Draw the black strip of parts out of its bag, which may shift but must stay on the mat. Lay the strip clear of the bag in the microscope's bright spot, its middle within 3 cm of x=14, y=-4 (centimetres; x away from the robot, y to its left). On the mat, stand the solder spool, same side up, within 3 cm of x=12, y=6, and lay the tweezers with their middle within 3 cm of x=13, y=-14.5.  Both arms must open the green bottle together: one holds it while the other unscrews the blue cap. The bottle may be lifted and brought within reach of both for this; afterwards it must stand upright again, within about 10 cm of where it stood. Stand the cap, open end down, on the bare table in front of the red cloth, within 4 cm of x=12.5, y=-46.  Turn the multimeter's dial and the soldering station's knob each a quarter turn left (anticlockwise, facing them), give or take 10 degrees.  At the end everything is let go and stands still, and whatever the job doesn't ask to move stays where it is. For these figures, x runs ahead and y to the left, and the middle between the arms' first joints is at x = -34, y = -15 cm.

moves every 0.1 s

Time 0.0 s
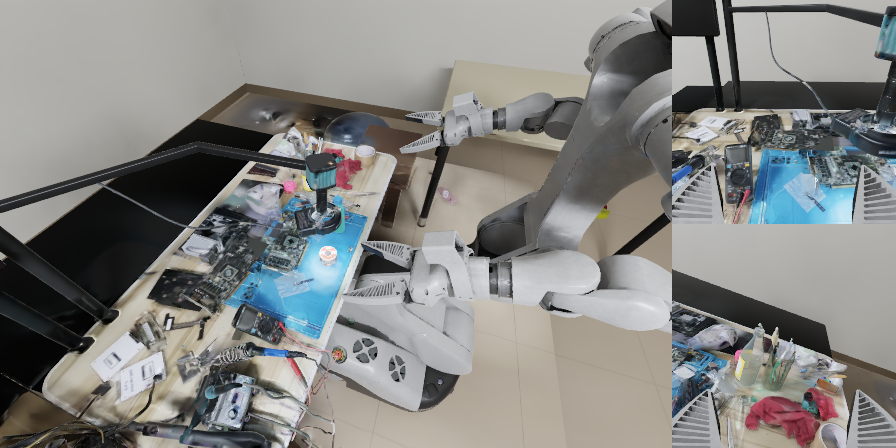C549 R553624453413537533522469593119e686585363 L509627331413538531533500594119e656580260

L496501486496503499460
L491501472493505499460
L491501469493506498460
L495501482496503498460
L495502482496503498464
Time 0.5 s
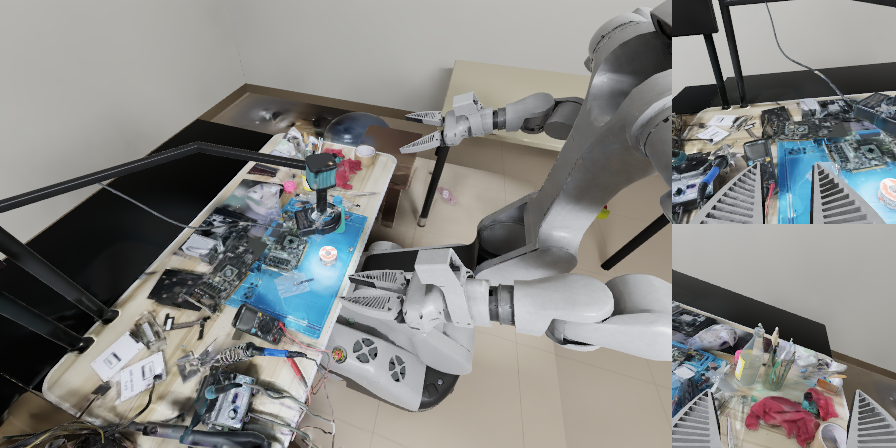C549 R553624453413537533522469593119e686585363 L505627318416543533540509591036e655577257

L491501473493505498487
L490503469492506498500
L495503484496504499500
L494503483496504499500
L491501473493506498500
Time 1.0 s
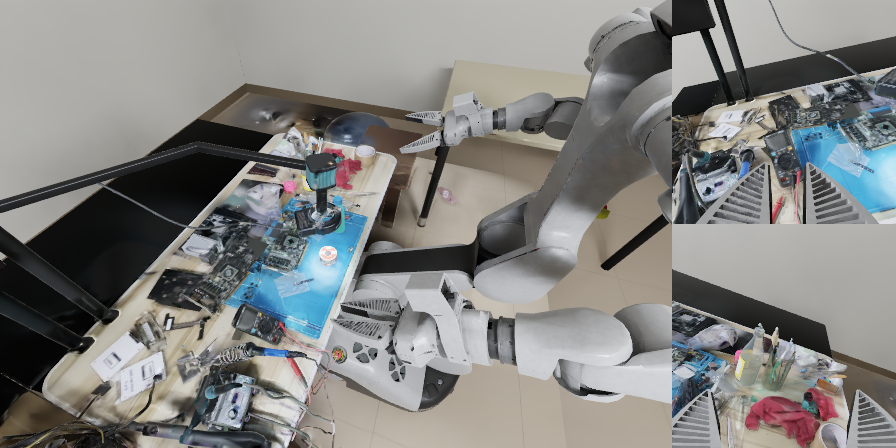C549 R553624453413537533522469593119e686585363 L501628305420549534548518586029e651574252

L489502468492506498500
L488505470492506498500
L487506470492507498500e479486481
L486505472492507498500
L485508472491509498500
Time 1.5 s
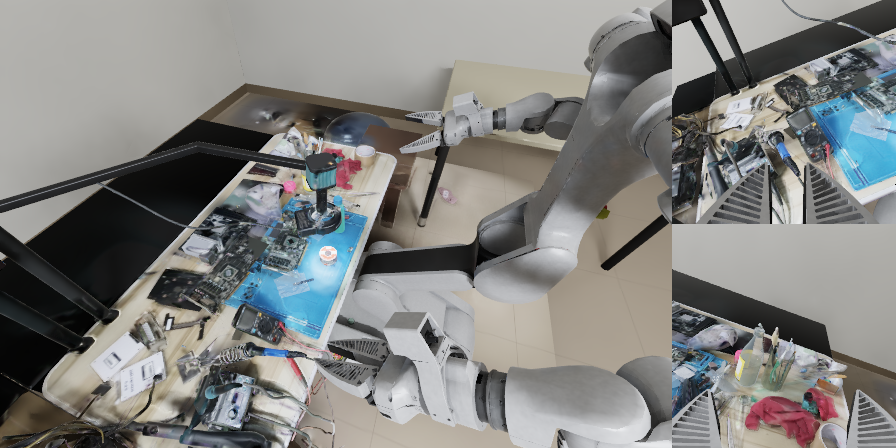C549 R553624453413537533522469593119e686585363 L495630288426557535558528576029e641568243

L483510472490511498500
L486509479492509498500
L485510480492509498500
L482513476491511498500
L484511480493509499500
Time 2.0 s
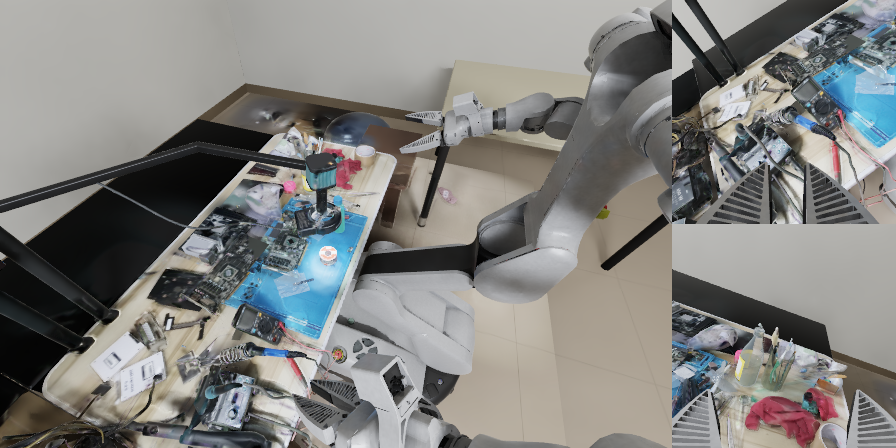C549 R553624453413537533522469593119e686585363 L487636276435566538571536560029e626562235

L482511481492510499500
L479513479491511498500
L482510483492509499500
L479512488492510499500
L475518489492513498500
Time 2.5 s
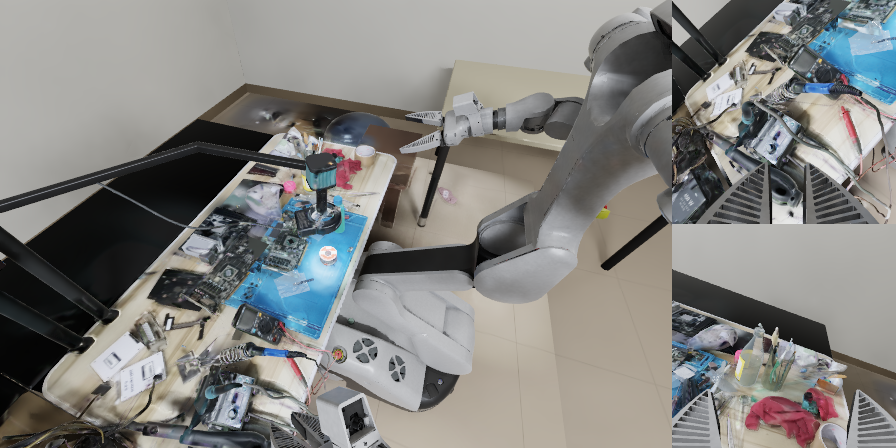C549 R553624453413537533522469593119e686585363 L478643266444573539582540541029e609559232

L478512492494510499500
L476511498495510499500
L473517502494512499500
L470513502494512500500
L470513505495512500500
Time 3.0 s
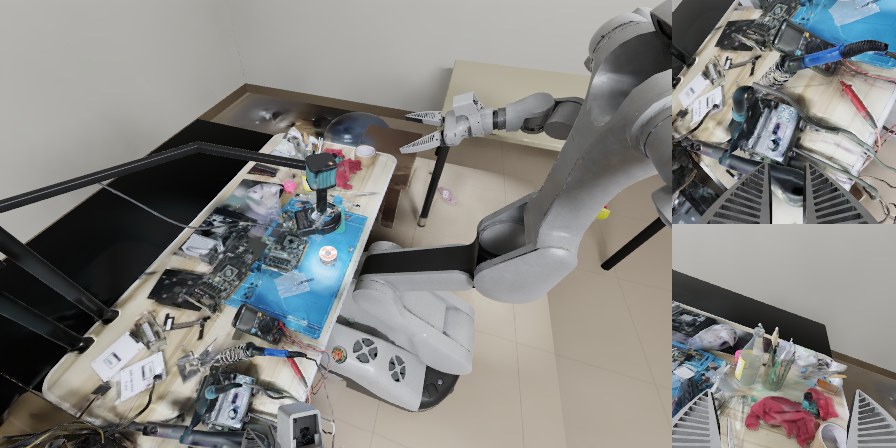C549 R553624453413537533522469593119e686585363 L468654265455579542589540520029e586556235

L469514508495512500500
L467508508495511501500e444492525
L474497505497507502500e468500515
L472487508500502504500
L483501510
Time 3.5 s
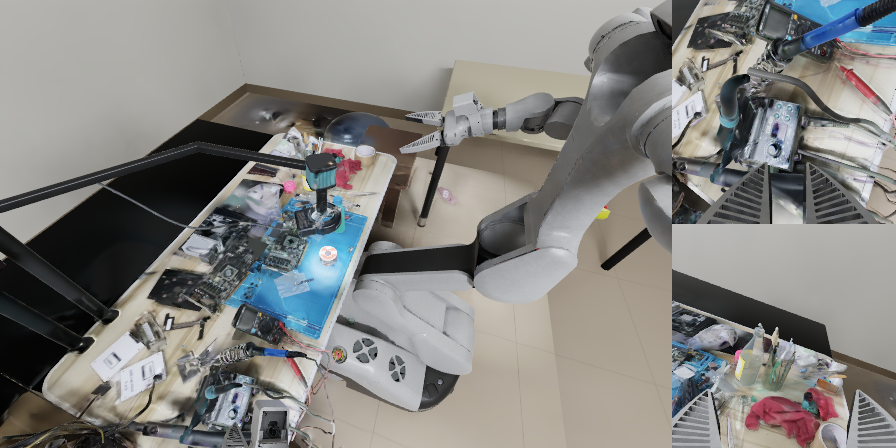C549 R553624453413537533522469593119e686585363 L459662268462582543592539508029e567555243

L485502508
L486500507e499516499
L486497507e504521497
L490501509
L494503506
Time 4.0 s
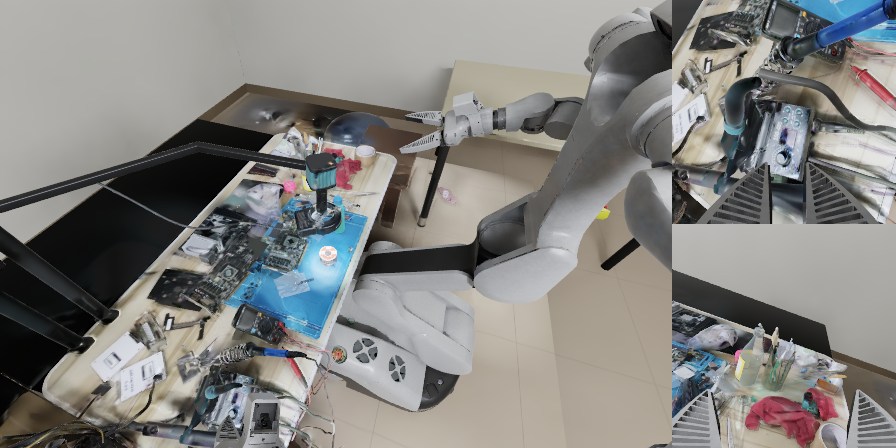C549 R553624453413537533522469593119e686585363 L455665271461581543591540507029e565561243

L495502503
L496503501e505518499
L497503501e506521499
L497505505
L497503504
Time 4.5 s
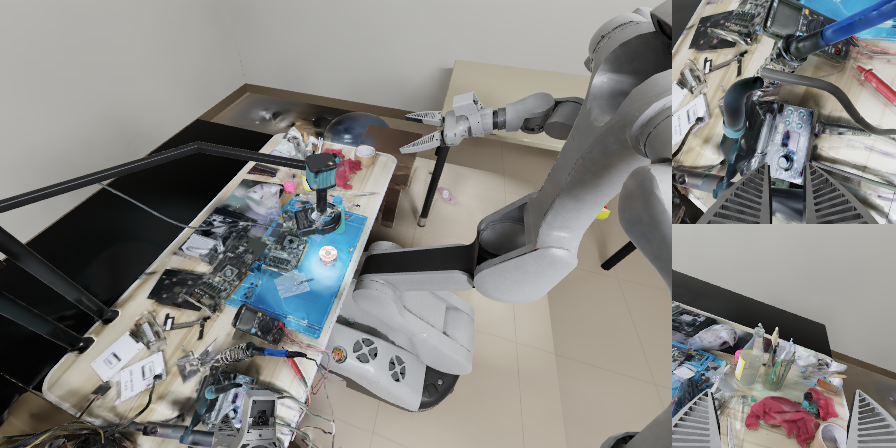C549 R553624453413537533522469593119e686585363 L453666272461581543591540508029e566566243

L498501501
Le502505500
L501502499e503505499
hold
hold
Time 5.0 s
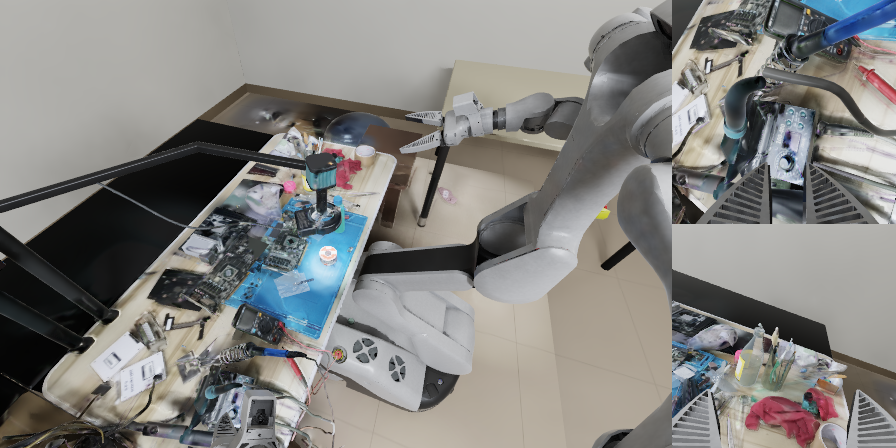C549 R553624453413537533522469593119e686585363 L453667272460581543591540508029e565568244

hold
L496508503
L492514506
L488510507
L488505507
L491504506
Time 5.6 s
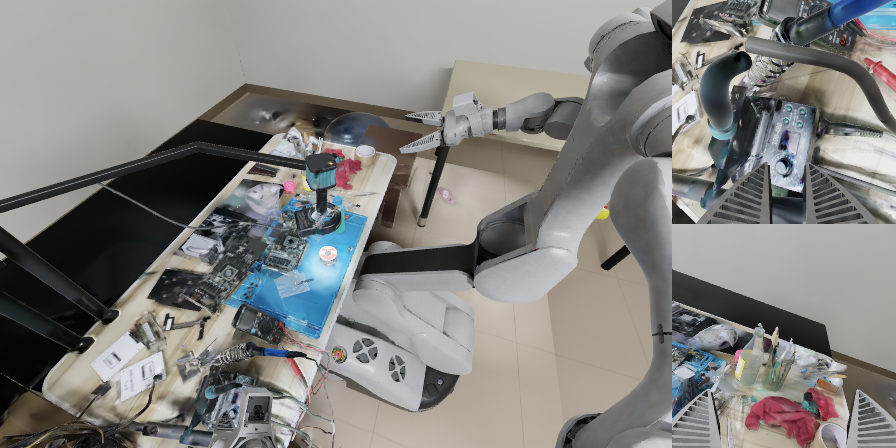C549 R553624453413537533522469593119e686585363 L451673274461582543592540508029e562572246

L493504505
L495503504
L496502503
L496503503
L496503503
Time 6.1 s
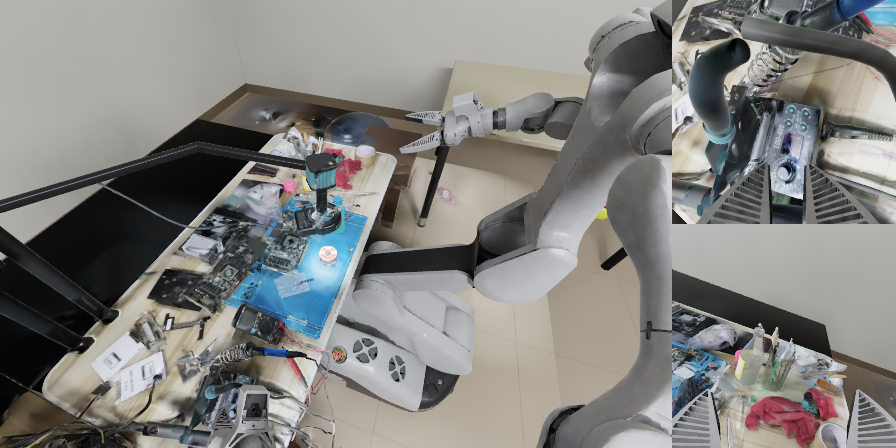C549 R553624453413537533522469593119e686585363 L449675275461582543591540508029e560574248

L496502504
L497503503
L498503503
L498501502
hold
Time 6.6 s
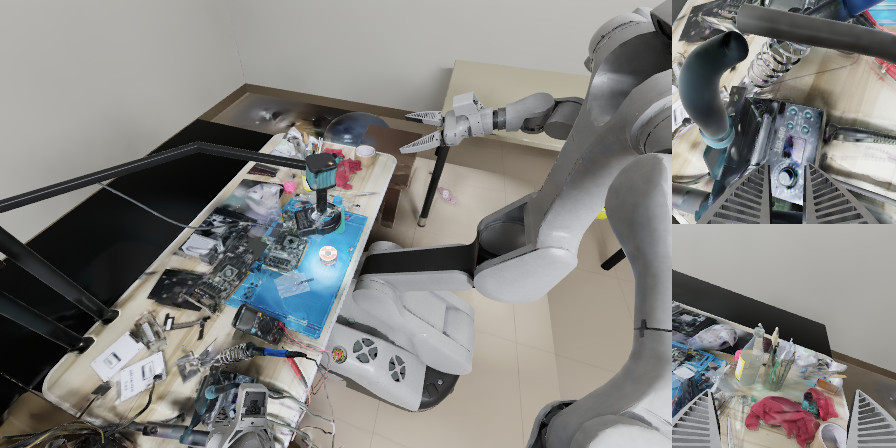C549 R553624453413537533522469593119e686585363 L448677276461581543591540508029e559575249

hold
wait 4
L500499500500501500495
L500499500500501500495
L500500501500500500492
L501501501500500500492
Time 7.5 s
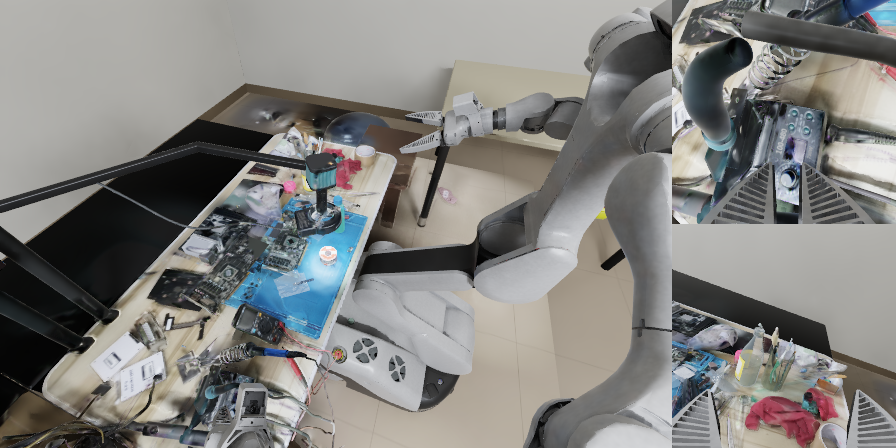C549 R553624453413537533522469593119e686585363 L448676277461581543591540507019e559575249

L501501499500500500492
L500500499500500500493
L500500500500500500494
L499500501500500500495
L500500500500500500495
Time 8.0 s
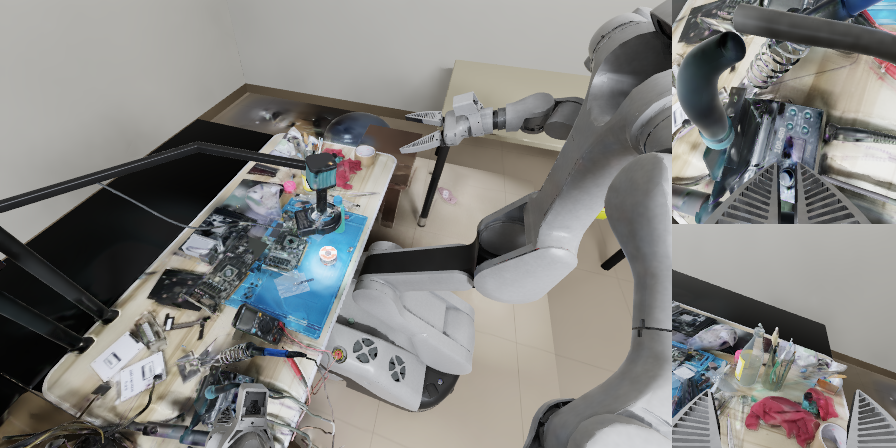C549 R553624453413537533522469593119e686585363 L448677276461581543591540507014e560575249

L500499500500500500495
L499499500503492500506
L499500500506485499500
L503502500507482498500
L503503501507482498500
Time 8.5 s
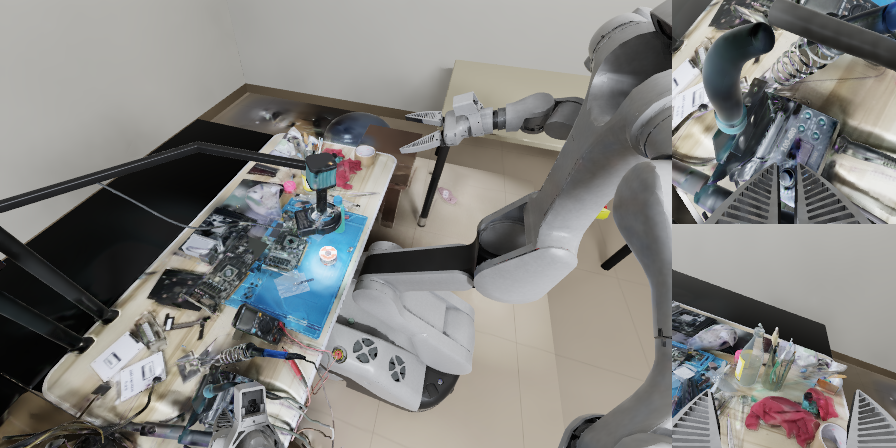C549 R553624453413537533522469593119e686585363 L447676276453578540588538529014e566576245

L504504501508482498500
L504503502508482498500
L504503502508482498500
L503503502508483498500
L502503502508483499500
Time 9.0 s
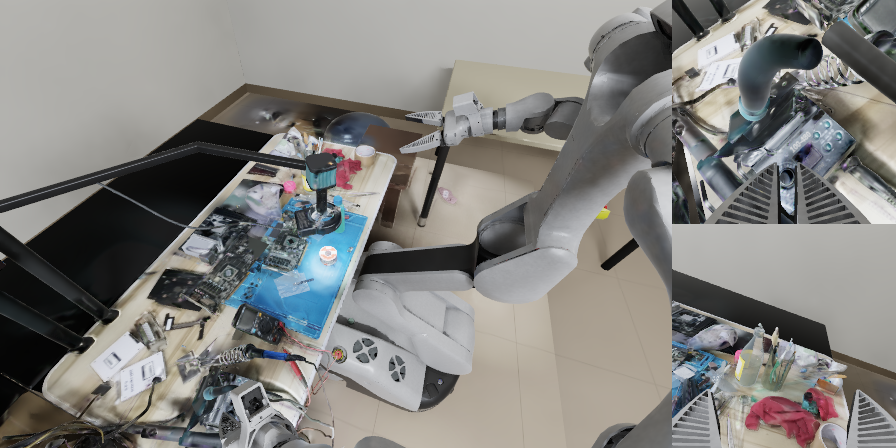C549 R553624453413537533522469593119e686585363 L447676275442574533573530561013e576581243

L502501502508482499500
L502501503508482498500
L501501503508482498500
L501500503508482499500
L501500503508482499500
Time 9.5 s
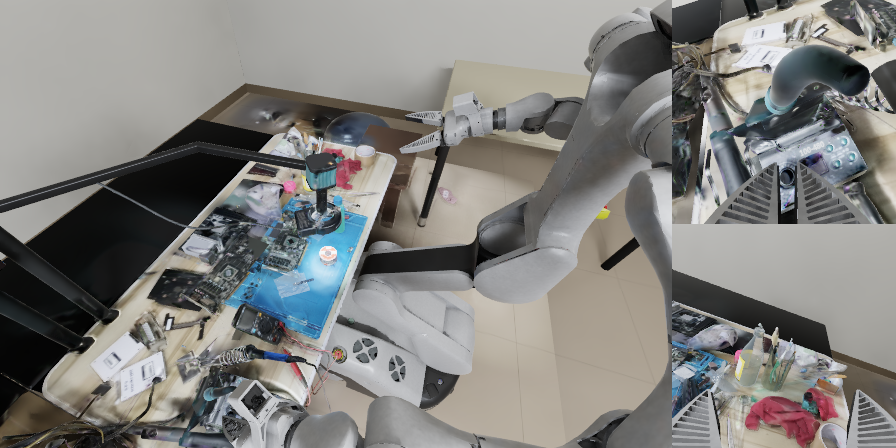C549 R553624453413537533522469593119e686585363 L447676275434572522549519585013e583591245

L501501503508482498500
L501500503509482498500
L501500503509482499500
L500500504508482499500
L500500504508482499500
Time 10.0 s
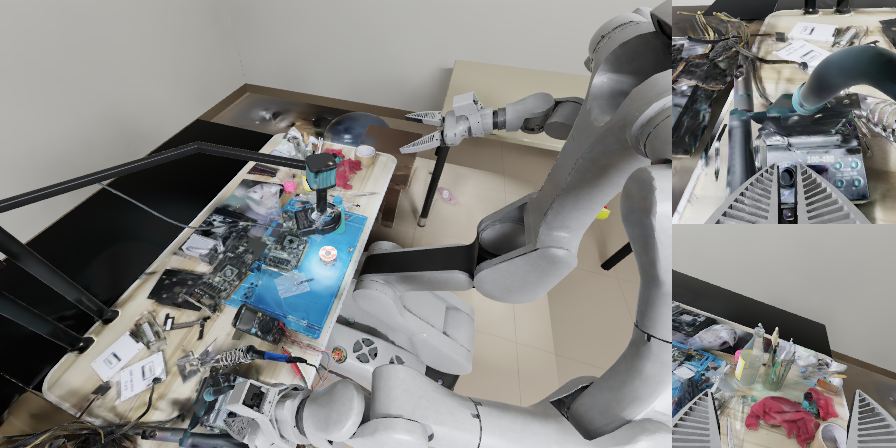C549 R553624453413537533522469593119e686585363 L447676275430571509519506598013e587604255

L500500504509482499500
L500501504509482498500
L500501504509482498500
L499500505506489499500
L500500506502497500500
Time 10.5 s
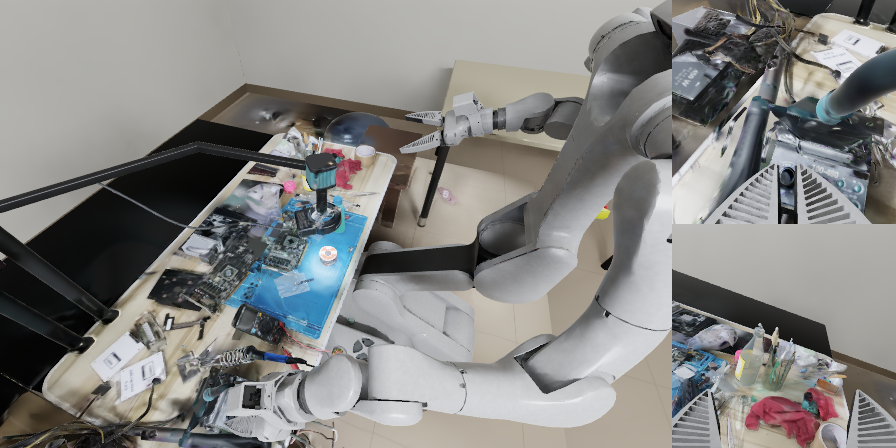C549 R553624453413537533522469593119e686585363 L447676274430572498492495600013e586616269

L500500504e501499498
L500500503
L500500503
L500500503
L500500503
L500500502
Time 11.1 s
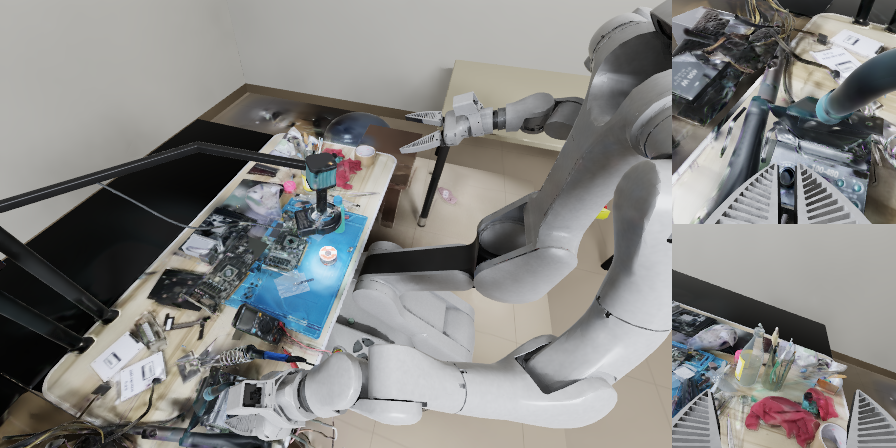C549 R553624453413537533522469593119e686585363 L447676275430572498492495600013e586616268

L500500502501501500517
L500501502501501500517
L500500500500500500511
hold
hold
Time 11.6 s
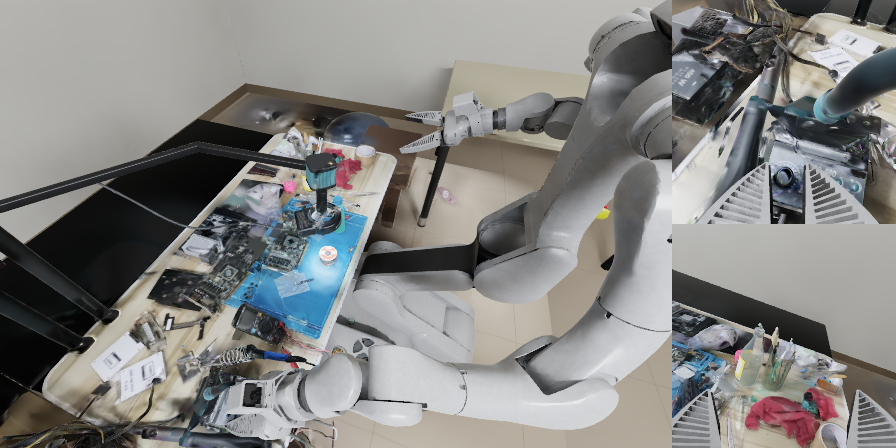C549 R553624453413537533522469593119e686585363 L447676275430572499493494600028e587616268

hold
hold
L510490501
L519480502
L523479496499508500500
L523481490497516501500
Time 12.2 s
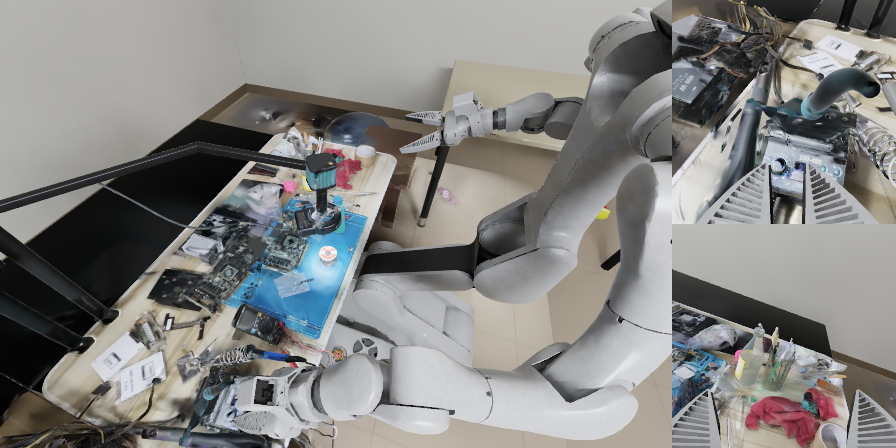C549 R553624453413537533522469593119e686585363 L454668276430571505501494600028e592612263

L524481481494518501500e527451442
L524482482493518501500e526444446
L524483481492519501500
L525484485493519501500
L529483486492517502500
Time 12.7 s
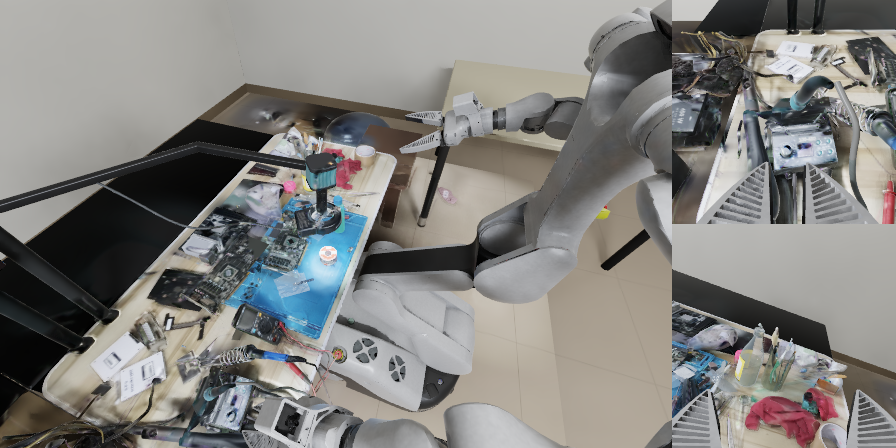C549 R553624453413537533522469593119e686585363 L465657269431569522533504594028e605588241

L532481489491517502500
L538478496488516503500
L542476500487514504500
L544479509487513504500
L541482513487513505500
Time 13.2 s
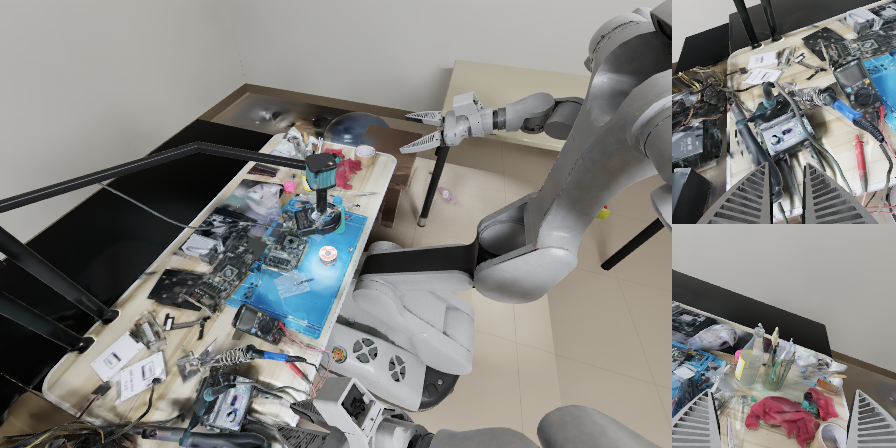C549 R553624453413537533522469593119e686585363 L483643270432569525555526579028e622572236

L534488521488512503500
L527494525488509501500
L519496522490507501500
L515498524490506501500
L513500528489506502500
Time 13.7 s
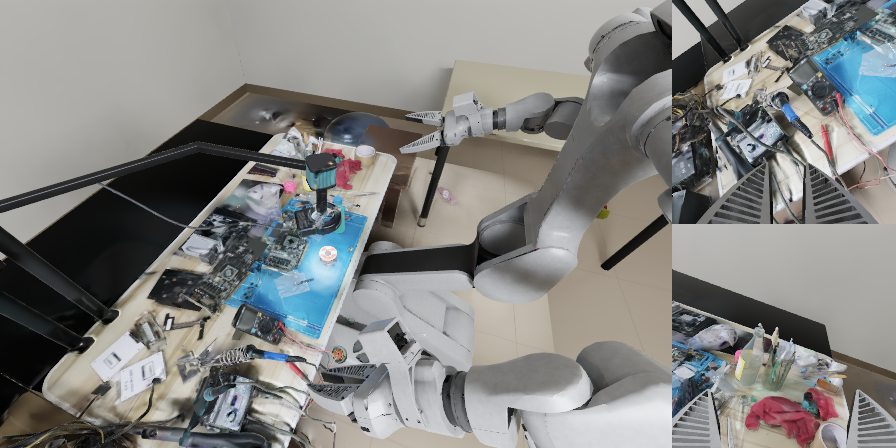C549 R553624453413537533522469593119e686585363 L494640283433571522565541564028e627564236

L513501533489507502500
L507500518494504501500
L501502519493505501500
L497506527489506502500
L496503527490506502500
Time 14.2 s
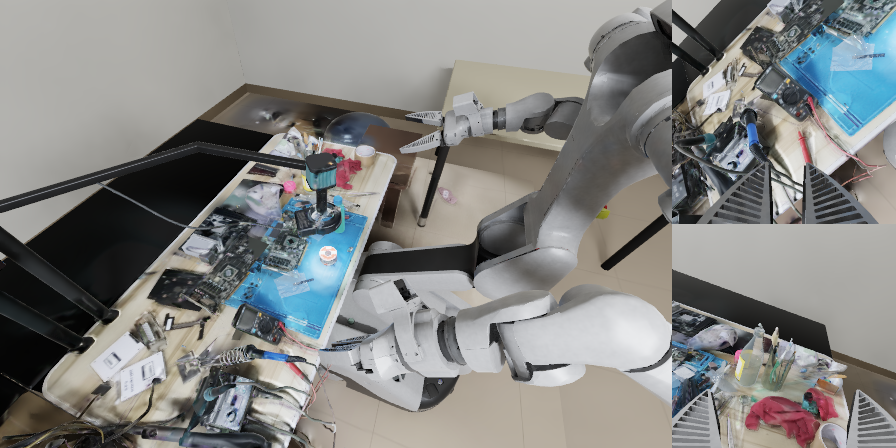C549 R553624453413537533522469593119e686585363 L497643297435574518570550551028e616563233

L486503521492504502500
L478509521492502502500
L477506519493501502500
L470503515494501503500
L466507514494500503500
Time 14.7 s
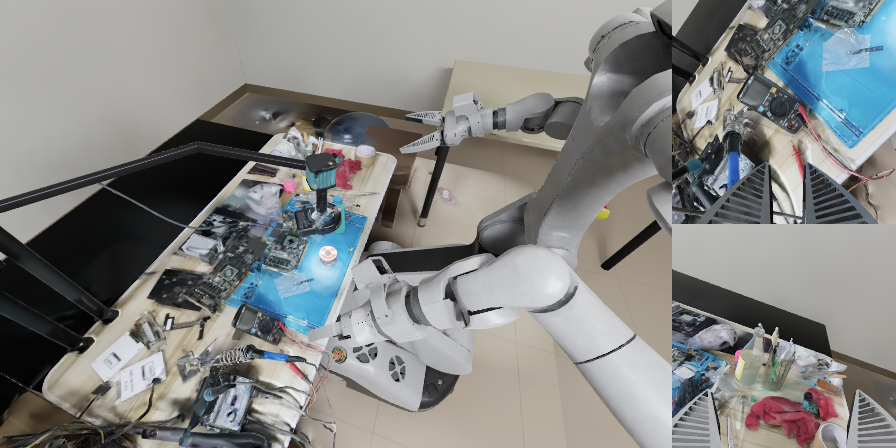C549 R553624453413537533522469593119e686585363 L490651307436576511572555542028e591569235

L462506513493500503500
L468495507495500504500e463497510
L467495505497500505500e468494510
L469510508496500502500
L465508510496500502500
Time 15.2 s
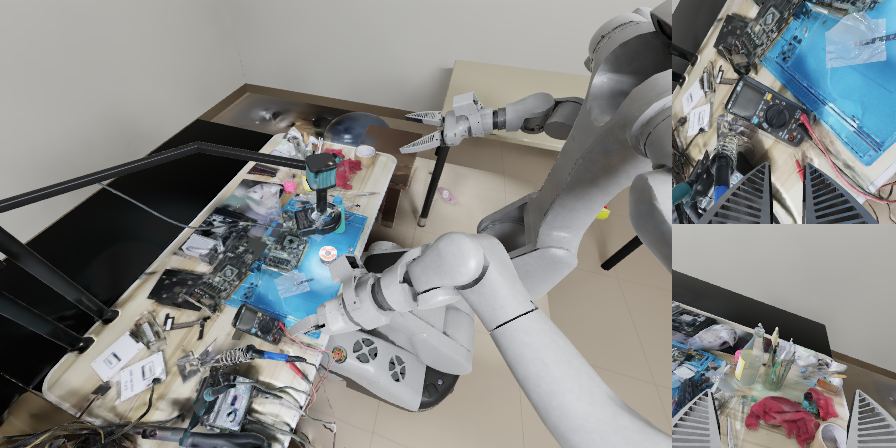C549 R553624453413537533522469593119e686585363 L479660312436577505573558536028e571572242

L467494506498500504500
L473495504499500504500
L480505503
L478502502
L481501501e489494504
